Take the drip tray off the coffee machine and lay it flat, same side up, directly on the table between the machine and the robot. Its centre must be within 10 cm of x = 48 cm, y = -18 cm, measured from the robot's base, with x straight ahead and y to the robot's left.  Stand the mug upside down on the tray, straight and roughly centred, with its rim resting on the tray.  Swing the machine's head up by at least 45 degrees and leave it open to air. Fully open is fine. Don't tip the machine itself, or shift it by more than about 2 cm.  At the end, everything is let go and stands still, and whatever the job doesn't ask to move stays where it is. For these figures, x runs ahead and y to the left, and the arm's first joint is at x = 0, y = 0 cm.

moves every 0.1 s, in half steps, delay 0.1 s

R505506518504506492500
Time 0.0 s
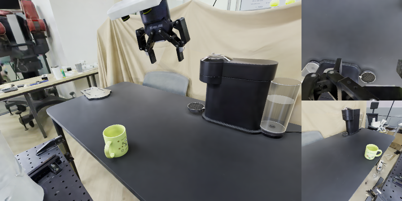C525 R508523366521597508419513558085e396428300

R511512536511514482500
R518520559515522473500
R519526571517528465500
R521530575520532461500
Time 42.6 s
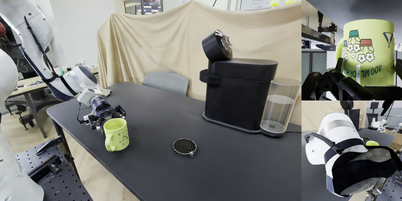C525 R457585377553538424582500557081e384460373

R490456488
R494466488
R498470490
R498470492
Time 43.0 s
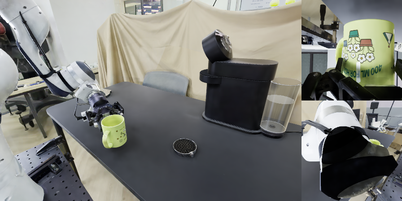C525 R455581377552539424582500557081e384457370

R498472496
R498478498
R500486500
R502494500
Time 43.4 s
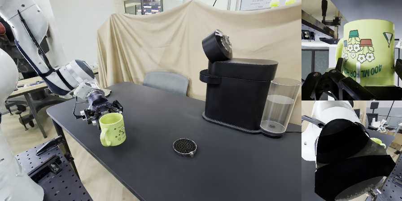C525 R454578376552537423583501556081e384455369

R504498500
R504502500
R504502500
R502504502
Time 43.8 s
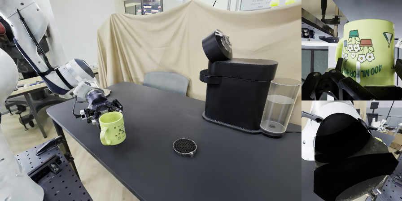C525 R455577376552537423583501556081e384455368

R502504502
R502504502
R502504502
R502504502
R502504502
R502504502
R522488499494494512490
R540474496485488525490
R538476495466476555490
R524482495449466580490
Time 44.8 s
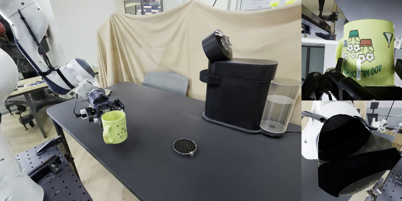C525 R459575376554536424578512561081e386454368

R508490494434456601490
R494494496425450615490
R488494496419446621490
R488492498417444625490
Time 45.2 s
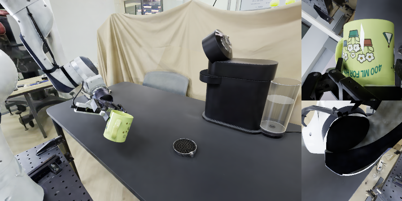C525 R461575376553536424549561563081e390453368

R490490498417442627490
R492490498415442627490
R508490494432456597490
R524492491449468568490
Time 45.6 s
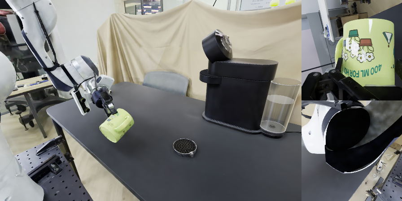C525 R461575376553537424478593529081e396451367

R544494490458474546490
R557498488462476539490
R563502486463474537490
R565508487463474537490
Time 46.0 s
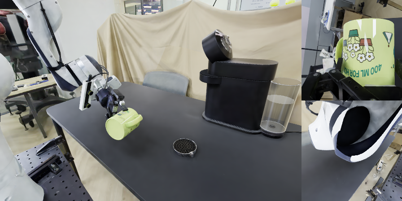C525 R468574375556534424458590509081e400451367

R566516489463474537490
R568520489463474537490
R568524491463474537490
R570524491463474537490
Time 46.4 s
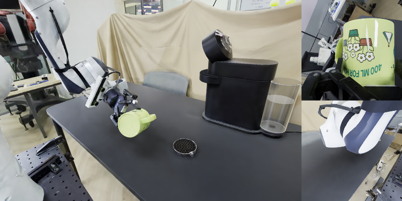C525 R479573373560529426444582486081e404452368

R572522493465474537490
R572522493465474537490
R574520493465474537490
R574520493465474537490
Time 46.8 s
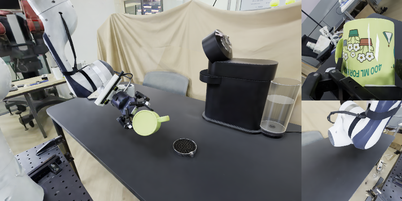C525 R491574371566525430435565462081e408454370

R574520491465474537490
R574522491465474537490
R572522491465474537490
R572522491464474539490
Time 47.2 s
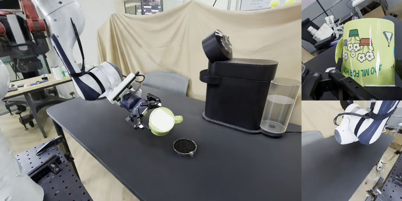C525 R501575370571524434432548445081e412455370

R572522489464476539490
R572522489465476537490
R572522491465474537490
R574522493465474537490
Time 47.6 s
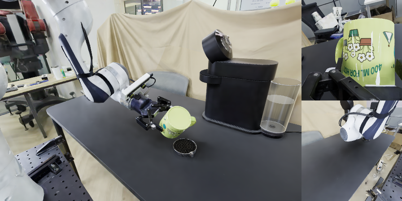C525 R512575369575524438434525429081e416455370

R566534495469478533490
R556542496477484525490
R546546500483488519490
R536550505489492514490e531536519
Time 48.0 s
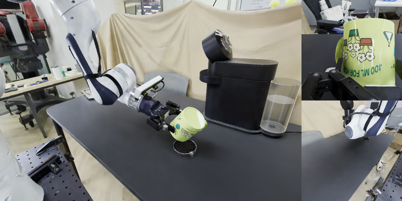C525 R522578366578526443440504420081e421457370

R528548509494494510490e527536521
R520546509498496506490
R516546511500498506490
R512544510
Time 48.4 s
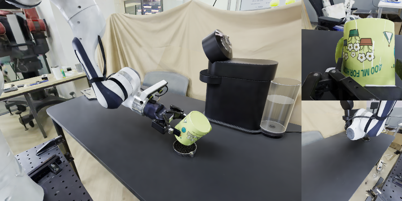C525 R525581366579525444442501419081e423460372

R512542510
R512542508
R510540506
R508534506
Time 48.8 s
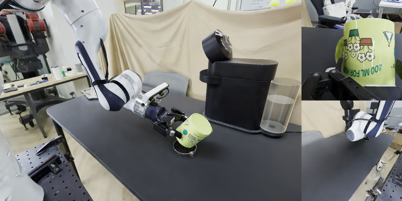C525 R526584366579525444442500419081e424462374

R504530506
R502526508
R502524508
R502524508
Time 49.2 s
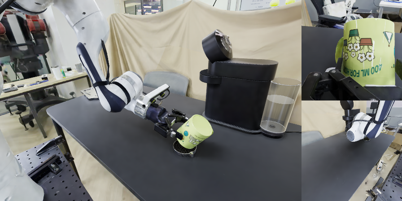C525 R527585366579525444442499418081e425464374

R502522504
R502516502
R500508500
hold
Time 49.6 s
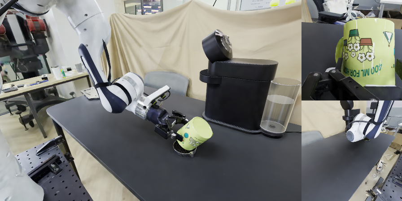C525 R527588367578527444442499418081e426465375

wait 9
R498504498
R498512500
R496516502
R494518502
R492520506
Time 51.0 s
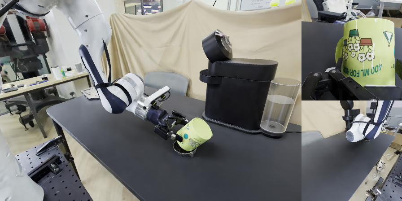C525 R527589367578528444442500419081e426465375

R490522508
R488524510
R483530513
R479536515
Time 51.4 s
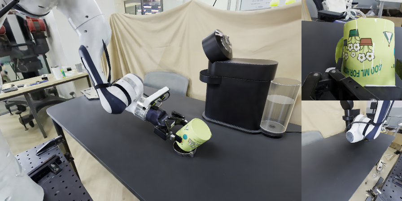C525 R526589367578528444442500419081e426465375

R477540517
R475544519
R475546519
R475548519
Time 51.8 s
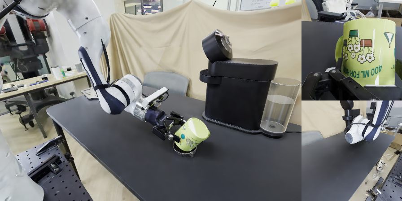C525 R525590369578527444441500419081e425466376

R477550517
R477550515
R481550513
R486544509
